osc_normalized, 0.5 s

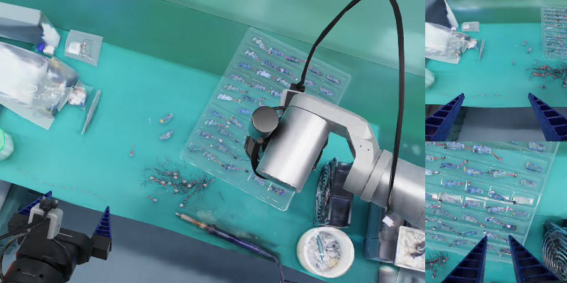R 372 -115 46, 15 0 -99, -11 -99 -1, 36. L 244 228 89, 80 -10 -59, -14 -99 -2, 103. Camera 197 -15 1016, 19 2 -98, 12 -99 0

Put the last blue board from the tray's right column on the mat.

[-0.026, -0.093, -0.024, -0.005, 0.026, -0.093, 0.33, 0.000, 0.000, 0.000, 0.000, 0.000, 0.000, -1.00]
